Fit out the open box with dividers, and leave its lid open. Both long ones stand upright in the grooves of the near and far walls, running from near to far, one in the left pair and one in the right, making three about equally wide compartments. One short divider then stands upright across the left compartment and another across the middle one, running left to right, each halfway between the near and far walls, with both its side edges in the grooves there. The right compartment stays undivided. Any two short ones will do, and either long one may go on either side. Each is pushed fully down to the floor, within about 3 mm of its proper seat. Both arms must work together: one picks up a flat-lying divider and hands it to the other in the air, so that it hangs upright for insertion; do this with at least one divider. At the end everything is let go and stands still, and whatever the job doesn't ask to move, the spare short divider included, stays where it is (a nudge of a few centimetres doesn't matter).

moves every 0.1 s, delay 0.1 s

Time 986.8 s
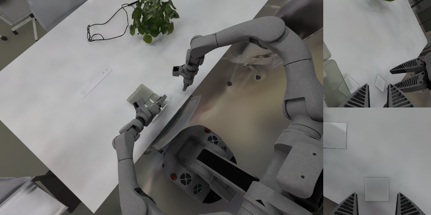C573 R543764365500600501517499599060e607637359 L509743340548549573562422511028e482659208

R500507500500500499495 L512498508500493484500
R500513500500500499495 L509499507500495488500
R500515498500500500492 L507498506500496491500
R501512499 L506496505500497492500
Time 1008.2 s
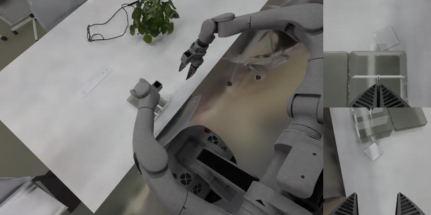C573 R538734371475595483442499581060e633627359 L493756332512598515578500437001e498630249

L498504500
L498503500
hold
hold
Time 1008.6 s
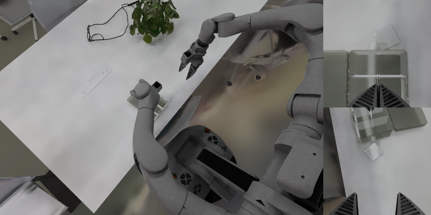C573 R538734371475595483442499581060e633627359 L493757332512598515578500437001e498630249

hold
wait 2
L500501500502500500500
L500503499503499499500
L501504498503499497500
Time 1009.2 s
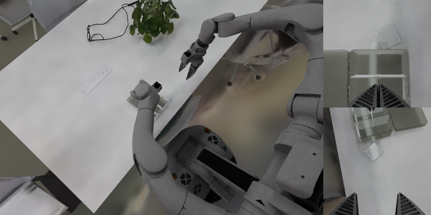C573 R538734371475595483442499581060e633627359 L493758332511598516578501437001e498631248

L501504499503500497500
L502504499504500497500
L502505499504500497500
L501506499503499497500
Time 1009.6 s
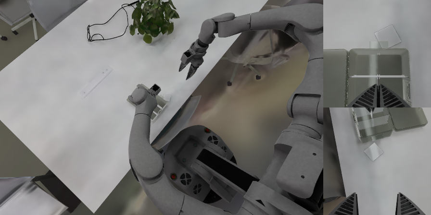C573 R538734371475595483442499581060e633627359 L492760331514597520578502437001e494632244

L501505500503499497500
L502505500503500497500
L502505500504500497500
L501506500504500497500
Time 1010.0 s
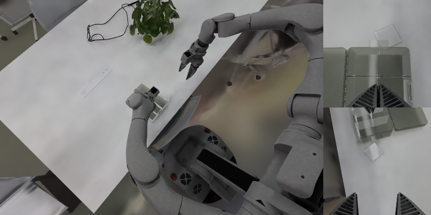C573 R538734371475595483442499581060e633627359 L492762331517596524578501438001e492634241

L501506499503500497500
L501506500
L499506500
L499505501
